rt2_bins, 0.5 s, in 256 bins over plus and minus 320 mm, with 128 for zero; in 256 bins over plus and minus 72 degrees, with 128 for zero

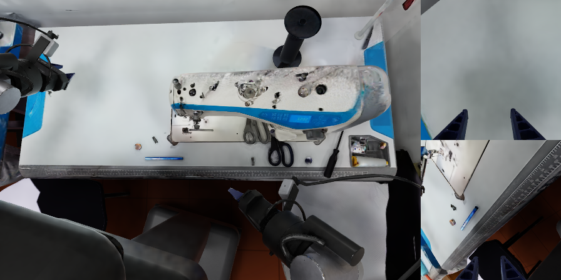R 186 -163 142, 33 62 -71, -43 -57 -70, 22. L 403 417 109, 54 4 -84, -28 -93 -22, 40. Camera 208 -150 843, 13 12 -98, 26 -96 -8

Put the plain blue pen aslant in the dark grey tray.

0 134 143 125 138 141 124 200 128 128 128 128 128 128 156
